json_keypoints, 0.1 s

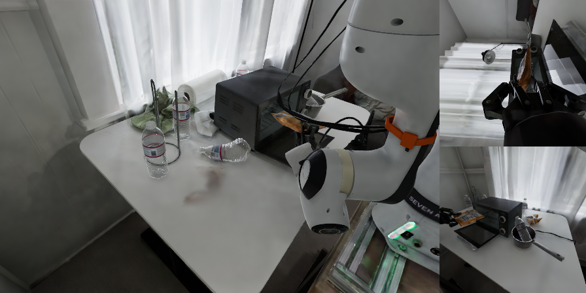R 338 -26 161, 62 -78 4, 1 -5 -100, 40. Camera 135 572 530, 52 -57 -63, -69 -72 7
{"arm": {"points": [263.7, 67.6, 155.8, 338.1, -24.8, 191.0, 338.8, -27.6, 130.9]}}

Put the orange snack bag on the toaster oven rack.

{"arm": {"points": [258.5, 38.8, 158.0, 334.1, -54.4, 187.5, 333.9, -54.4, 127.7]}}
